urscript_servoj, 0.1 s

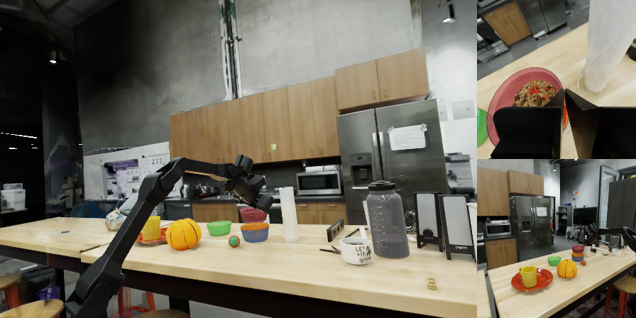R joints -14 129 118 -28 0 18, 606 -151 135, 75 -19 -63, -43 -87 -25, 0. Camera -308 -549 285, 88 47 5, 47 -88 -10
servoj([-0.2434, 2.2555, 2.0665, -0.4917, 0.0054, 0.3226])
rq_move(255)

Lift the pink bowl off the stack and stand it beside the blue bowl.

servoj([-0.2449, 2.2567, 2.1361, -0.5532, -0.0005, 0.3201])
